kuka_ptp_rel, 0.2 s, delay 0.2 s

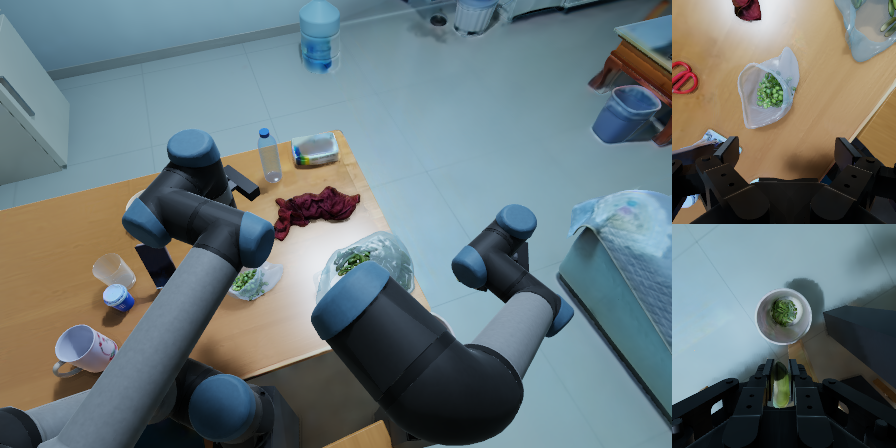R joints -232 -108 142 -124 -90 55, 287 -380 105, 0 0 -100, -95 30 0, 15. L joints -205 -116 116 -89 -89 18, 328 226 299, -2 2 -100, -68 -73 0, 85. Camera -116 11 1027, 55 -3 -84, -6 -100 0

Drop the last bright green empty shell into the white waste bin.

R: PTP_REL {A1 -0.01, A2 -0.04, A3 -0.02, A4 0.05, A5 0.00, A6 -0.01}
